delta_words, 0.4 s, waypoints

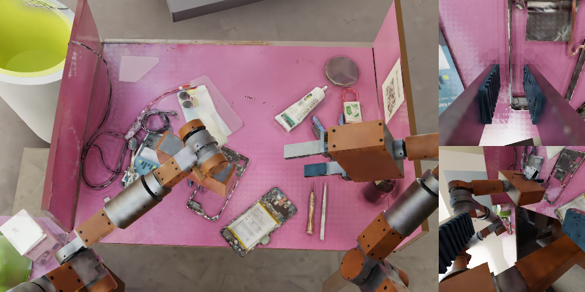R 146 901 343, -88 47 6, 47 88 -3, 88. L -47 1141 384, 0 100 1, 88 0 -48, 23. Camera 1166, 0 92 38, 100 0 0

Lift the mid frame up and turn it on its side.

R right 0 tipaway 0 open 1 L left 1 down 7 tipaway 0 open 1
